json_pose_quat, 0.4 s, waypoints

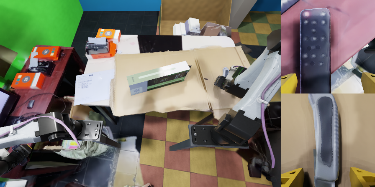R 344 -466 26, 60 -28 -75, -42 -91 0, 49. L -107 645 -2, 36 32 -88, 74 -67 6, 69. Camera -84 -2 742, 43 5 -90, 5 -100 -3
{"right": {"position": [0.344, -0.466, 0.026], "rotation": [0.076, 0.914, -0.200, 0.345], "gripper": 0.049}, "left": {"position": [-0.107, 0.645, -0.002], "rotation": [0.072, -0.882, -0.401, -0.236], "gripper": 0.069}}

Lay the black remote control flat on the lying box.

{"right": {"position": [0.336, -0.462, 0.045], "rotation": [0.075, 0.916, -0.202, 0.339], "gripper": 0.056}, "left": {"position": [-0.112, 0.666, -0.020], "rotation": [0.100, -0.882, -0.398, -0.233], "gripper": 0.070}}
